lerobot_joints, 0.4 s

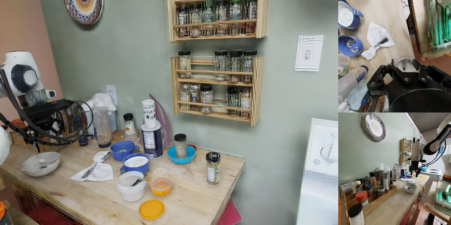R joints 33 -20 2 -161 -3 140 -33, 296 201 139, 1 -4 -100, -94 33 -3, 64. Camera -81 -607 528, 77 53 -35, 54 -84 -7
{"j1.pos": 33.4, "j2.pos": -20.1, "j3.pos": 2.5, "j4.pos": -160.8, "j5.pos": -3.4, "j6.pos": 140.0, "j7.pos": -32.5, "grip.pos": 76}

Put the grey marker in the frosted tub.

{"j1.pos": 36.3, "j2.pos": -14.8, "j3.pos": 4.1, "j4.pos": -159.2, "j5.pos": 0.1, "j6.pos": 144.1, "j7.pos": -30.8, "grip.pos": 76}
